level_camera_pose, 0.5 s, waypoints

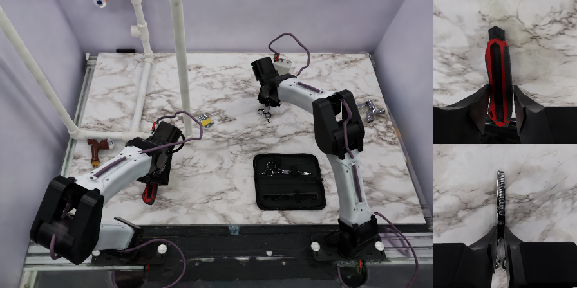R 208 924 722, 24 75 62, 94 -1 -35, 11. L -179 891 392, -18 93 33, 98 21 -5, 36. Camera 942, 1 86 50, 100 -1 0
R552731431524575562594499465011 L455723348482593533598521495036

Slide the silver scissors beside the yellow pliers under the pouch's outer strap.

R552731431524575562594499465004 L453726350478588541597523503029
